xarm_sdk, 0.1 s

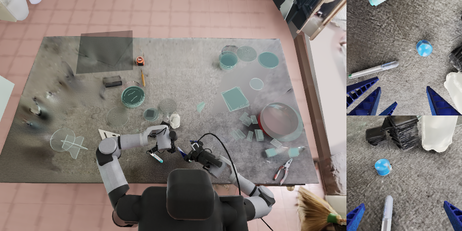R 361 -57 68, 55 65 -51, 71 -69 -11, 102. L 354 47 147, 8 -8 -99, 88 46 3, 61. Camera 77 31 1325, 38 0 -93, 1 -100 0
right.set_servo_cartesian([361.3, -57.0, 68.0, -167.9, -58.2, 35.5])
right.set_gripper_position(841)
left.set_servo_cartesian([353.7, 46.7, 146.7, 178.0, 6.3, 117.5])
left.set_gripper_position(501)

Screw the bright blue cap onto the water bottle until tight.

right.set_servo_cartesian([390.9, -57.7, 73.7, -162.2, -65.7, 30.5])
right.set_gripper_position(848)
left.set_servo_cartesian([366.2, 50.8, 127.8, 178.7, 4.5, 126.6])
left.set_gripper_position(510)
